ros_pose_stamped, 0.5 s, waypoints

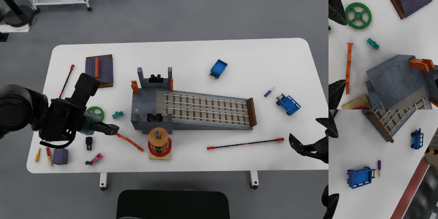R 419 -458 78, 76 18 -62, 45 -84 30, 95. L 406 225 139, 32 -19 -93, -45 -89 2, 95. Camera 146 -4 860, 39 4 -92, 2 -100 -4
right_pose: {position: {x: 0.4185, y: -0.4578, z: 0.0782}, orientation: {x: 0.856, y: 0.279, z: 0.434, w: 0.034}}
right_gripper: {position: 0.0948}
left_pose: {position: {x: 0.4060, y: 0.2251, z: 0.1394}, orientation: {x: 0.955, y: -0.227, z: 0.181, w: 0.054}}
left_gripper: {position: 0.0948}

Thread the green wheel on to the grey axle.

left_pose: {position: {x: 0.4699, y: 0.3218, z: 0.0450}, orientation: {x: 0.978, y: -0.106, z: 0.177, w: 0.021}}
